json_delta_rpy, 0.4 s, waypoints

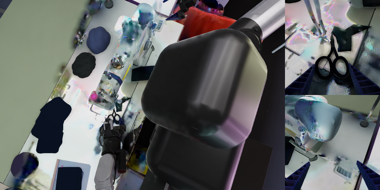R 246 -520 198, 71 38 -60, 49 -87 2, 103. L 293 103 11, 39 -68 -62, -87 -49 -2, 73. Camera 133 57 899, 7 -16 -98, -92 -39 0

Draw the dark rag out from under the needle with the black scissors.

{"left": {"position": {"x": -24.2, "y": -15.6, "z": -0.5}, "rotation": {"roll": -0.7, "pitch": 0.2, "yaw": 7.2}, "grip": 0.32}}
